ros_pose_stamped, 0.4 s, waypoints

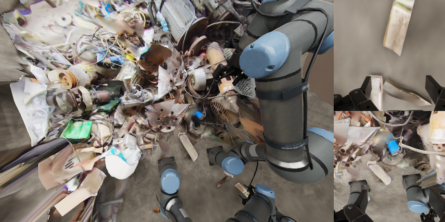R 490 -115 437, -45 6 -89, -14 -99 0, 88. L -253 -309 104, 0 0 -100, -75 66 0, 79. Camera 385 222 913, 7 -10 -99, -18 -98 9
right_pose: {position: {x: 0.4903, y: -0.1154, z: 0.4365}, orientation: {x: -0.970, y: 0.069, z: 0.234, w: 0.015}}
right_gripper: {position: 0.0876}
left_pose: {position: {x: -0.2528, y: -0.3091, z: 0.1042}, orientation: {x: -0.415, y: 0.910, z: 0.001, w: 0.002}}
left_gripper: {position: 0.0787}

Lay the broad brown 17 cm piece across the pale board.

right_pose: {position: {x: 0.4902, y: -0.1153, z: 0.4365}, orientation: {x: -0.970, y: 0.070, z: 0.234, w: 0.015}}
left_pose: {position: {x: -0.3269, y: -0.3805, z: 0.0361}, orientation: {x: -0.295, y: 0.955, z: 0.001, w: 0.002}}
left_gripper: {position: 0.0782}
